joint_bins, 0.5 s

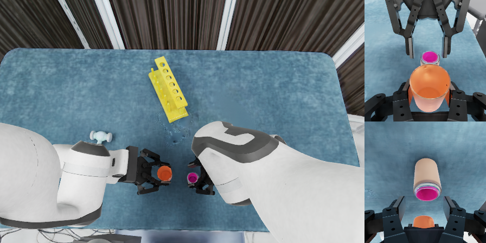R joints 38 -3 -7 -163 83 149 -7, 280 -20 79, -6 56 -83, -100 -9 1, 52. L joints 1 -2 -8 -169 -92 126 119, 274 66 87, 7 -82 -57, -100 -9 1, 41. Camera 137 -12 849, 39 5 -92, 9 -100 -2

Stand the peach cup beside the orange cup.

128 128 128 128 128 128 128 155 128 128 128 128 128 128 128 4
